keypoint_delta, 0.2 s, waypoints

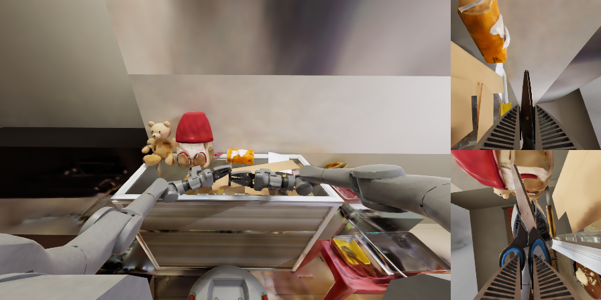R 37 459 518, -98 3 18, 0 99 -14, 17. L 26 473 602, 89 -8 44, -1 -99 -14, 22. Base. Camera 596, 0 50 87, 100 -1 0

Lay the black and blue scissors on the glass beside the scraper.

R500500500500505499500495501 L500500500500507501500493499 B500500500
